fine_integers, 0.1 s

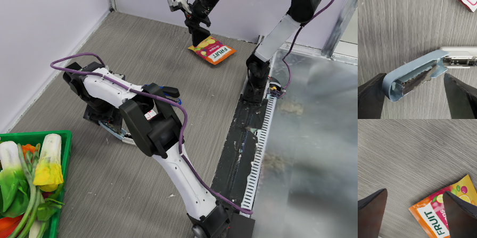R 267 -309 163, 47 29 -83, 52 -85 0, 69. L 411 90 74, 0 -38 -93, -100 -7 2, 68. Camera 4 561 868, 20 -57 -80, -94 -34 0
26670,-30911,16284,-27548,-7734,-8364,6890,41118,9005,7365,20816,-19284,3816,6754

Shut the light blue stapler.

26665,-30911,16276,-27538,-7756,-8348,6950,39516,8493,9525,20761,-19121,4033,5289
